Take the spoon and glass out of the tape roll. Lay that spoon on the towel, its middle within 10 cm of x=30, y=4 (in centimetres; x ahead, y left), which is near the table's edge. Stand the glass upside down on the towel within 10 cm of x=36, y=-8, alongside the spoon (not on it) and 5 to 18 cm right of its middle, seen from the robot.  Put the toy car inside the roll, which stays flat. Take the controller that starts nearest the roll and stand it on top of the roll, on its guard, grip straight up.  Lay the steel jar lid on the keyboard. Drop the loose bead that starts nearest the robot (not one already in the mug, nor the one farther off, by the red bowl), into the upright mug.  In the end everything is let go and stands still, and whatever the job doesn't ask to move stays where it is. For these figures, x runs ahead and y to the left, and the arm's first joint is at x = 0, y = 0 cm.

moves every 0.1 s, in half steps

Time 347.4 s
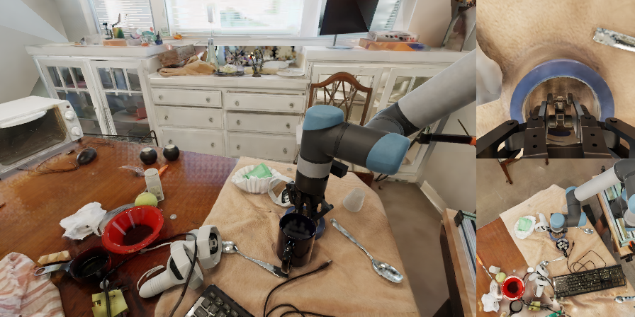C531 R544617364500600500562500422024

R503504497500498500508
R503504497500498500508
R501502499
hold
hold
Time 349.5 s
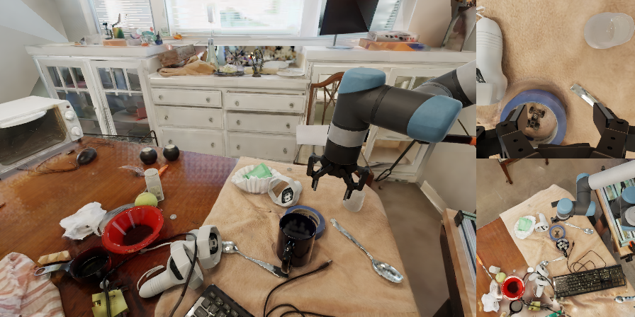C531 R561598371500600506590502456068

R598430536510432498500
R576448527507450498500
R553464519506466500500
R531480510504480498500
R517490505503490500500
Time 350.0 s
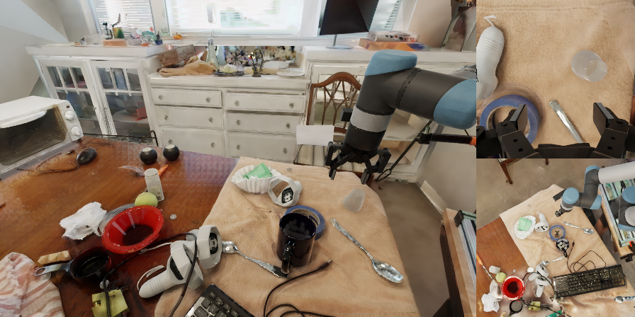C531 R571591375499600509598503479068

R509494503
R504496501
hold
hold
hold
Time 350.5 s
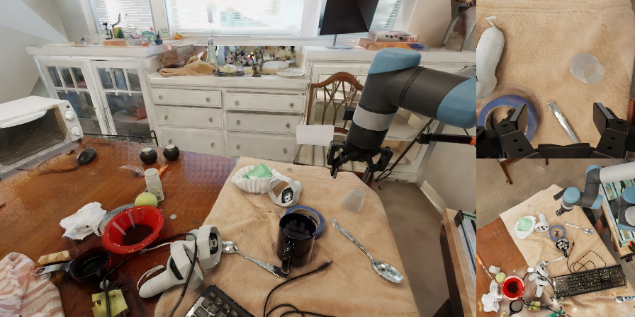C531 R572590375498600510598503481068

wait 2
R501504501500498500500
R506508503500492500500
R514518508501480499500
R523528513503468500500
R532536519506454500500
R538544521506444500500
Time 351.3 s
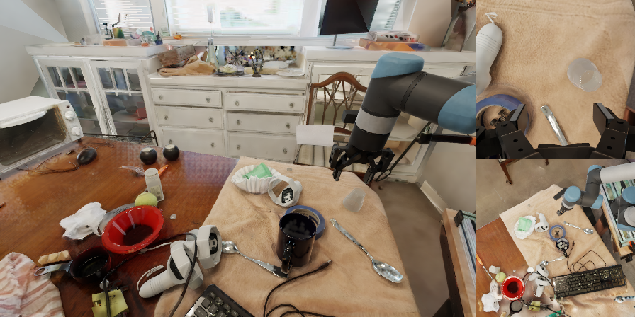C531 R575593376498599511600503492068

R545548522508436500500
R547550522508432500500
R550550519510432498500
R547548517511434497500
R543542513511440497500
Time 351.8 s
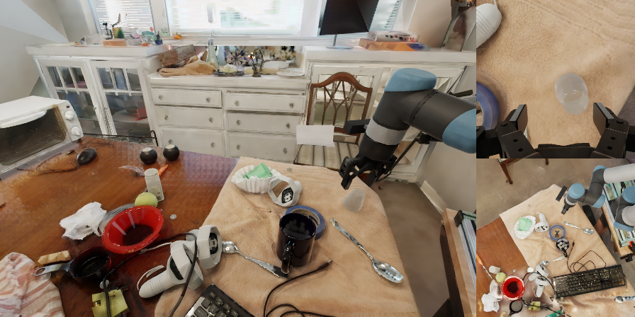C531 R582600379494599514596502526068

R537536510510448498500
R527526506507462498500
R519518504504474498500
R510510501503486500500
R504506501501492499500
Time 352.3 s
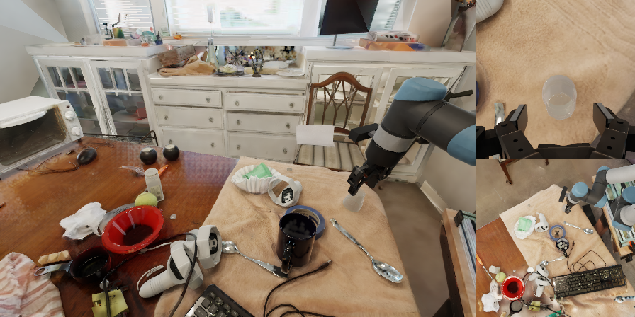C531 R586604380493598516590500544068

hold
hold
hold
hold
hold
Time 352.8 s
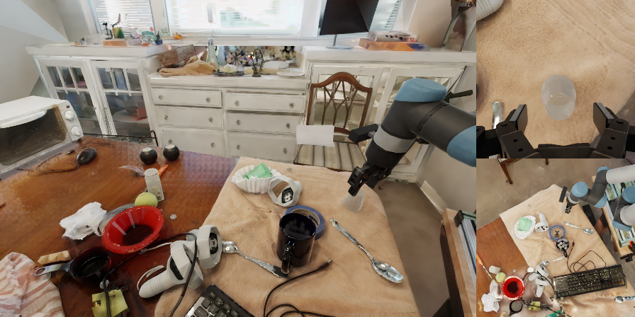C531 R586604380493598516589499545068

hold
R499512501
R499522504
R497534506
R496538507499500501500
R496542507
R496544507
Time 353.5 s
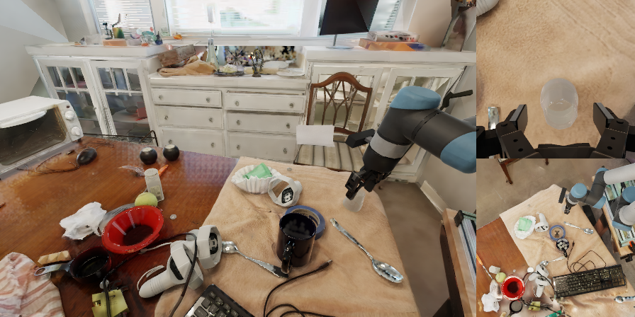C531 R586609381492598516589499546068

R496546507
R497538506
R497538506
R497540506
R499532504
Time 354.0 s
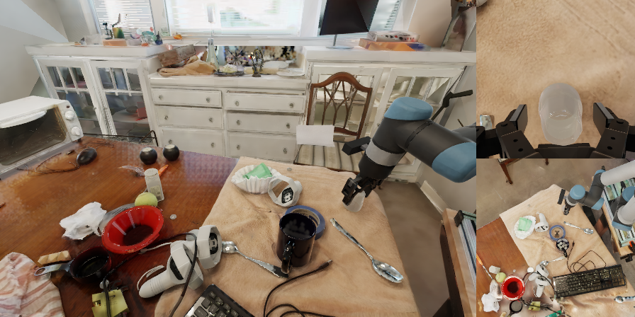C531 R585614382492598516589500546068

R500524503
R500514500
R500508500499500501460
R500504500499500501460
R500502500499500501460
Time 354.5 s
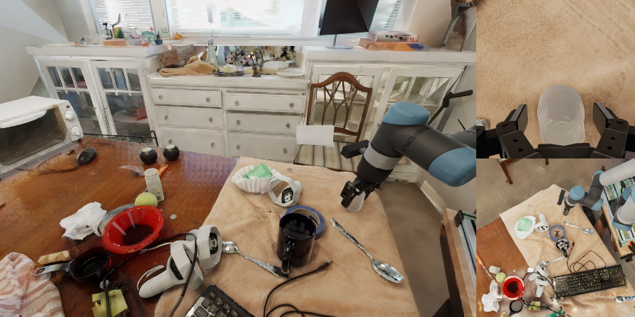C531 R585617383492598516589500546060

hold
R500500500500500500460
R500500500500500500460
R500500500500500500460
R500500500500500500460
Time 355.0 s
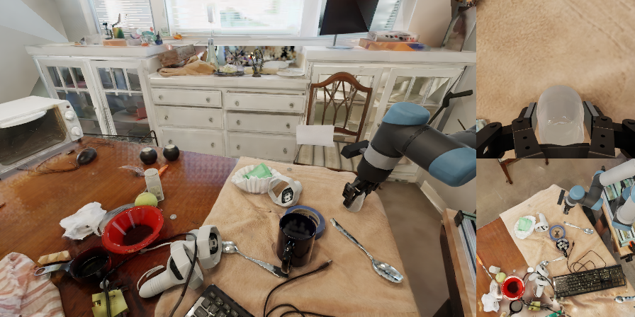C531 R585617383492598515589501546047

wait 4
R505490491499500499490
R508480483
R512482476494500497490
R512486473491500495490
R513494471490500493490
R512498473490500493490
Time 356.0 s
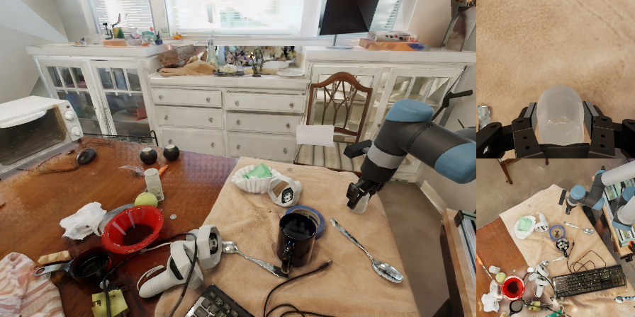C531 R587616379493599512589500546047

R511500477491500495490
R508500480491500495490
R507500484493500496490
R505498486493502496490
R504498487494502497490
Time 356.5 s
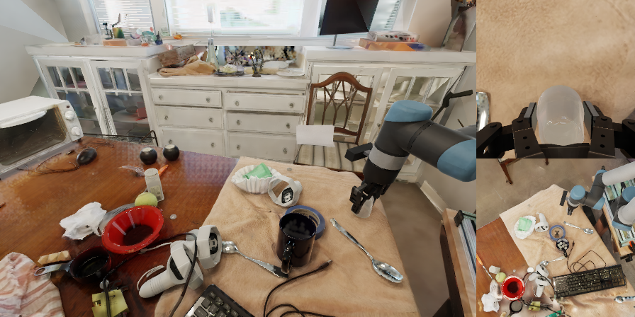C531 R588617376496600507589500546047

R504498490
R503498491497500497490
R503498491497500497490
R503498491
R503498491497500497490
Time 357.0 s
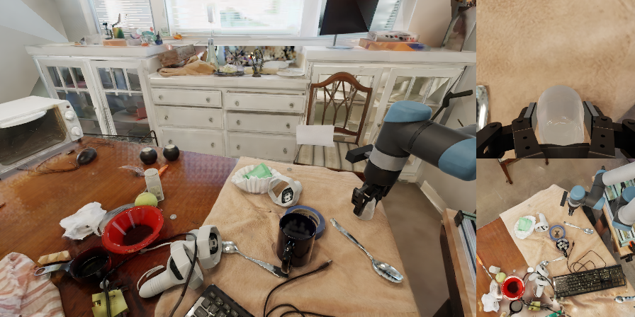C531 R589617374498600504589500545047

R503498494
R503498494496500499490
R501498496
R501498496496500499490
R501496496
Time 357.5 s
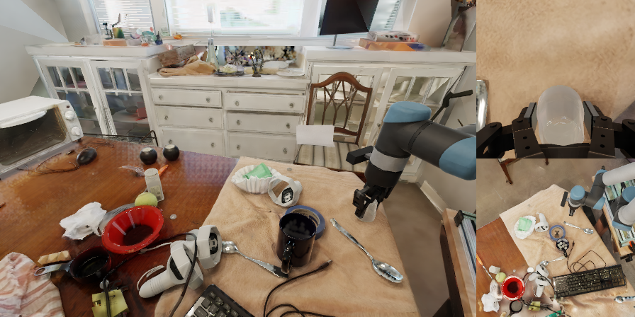C531 R590617372499600502589500545047

R501496496
R500496497497500497490
R500496497
R501498496
R500498497
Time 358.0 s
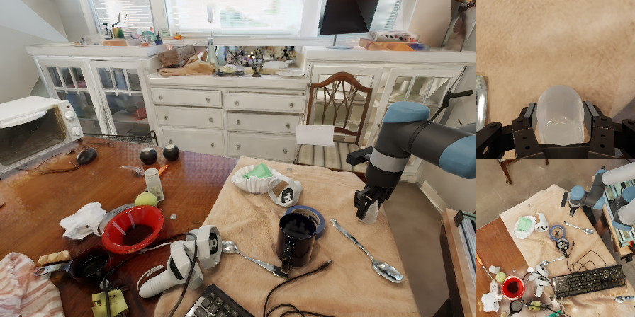C531 R590617371500600500589500545047

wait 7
R500500503
R500502503
R501504501
R500506500
R500506500
R500508500
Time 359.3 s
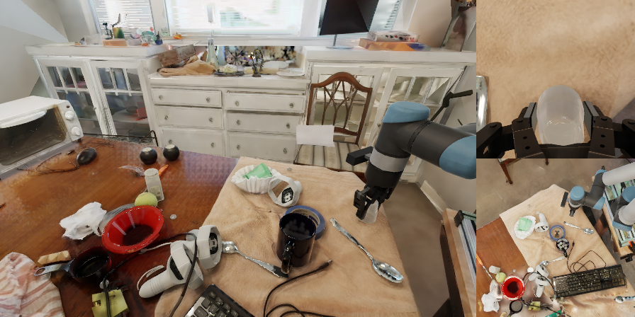C531 R590617371500600501589500545047

R501510499
R501510499
R501510499
R503510497
R503510497
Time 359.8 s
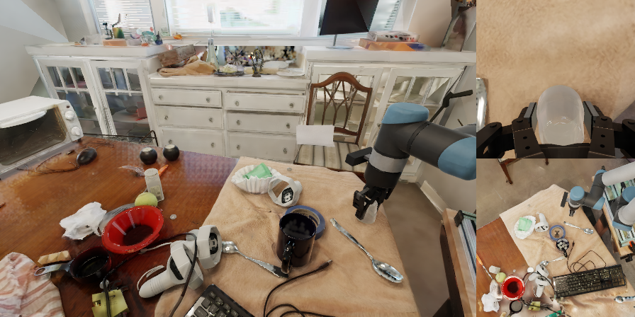C531 R590618372500600501589500545047

R503510497
R503510497
R501512496
R501512496
R500500500
